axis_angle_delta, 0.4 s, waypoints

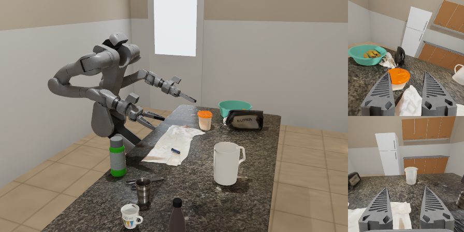R 364 -254 228, 95 0 -32, -1 -100 -3, 119. L 398 287 197, 91 4 -41, 17 -94 28, 114. Camera 970 -1665 829, -32 88 -34, 94 34 0

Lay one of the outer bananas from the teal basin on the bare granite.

right position: 0.1 -0.1 0.0
left position: 6.4 2.5 -0.5; rotation: 0.45 0.89 0.07 2.8; gripper: 9.6
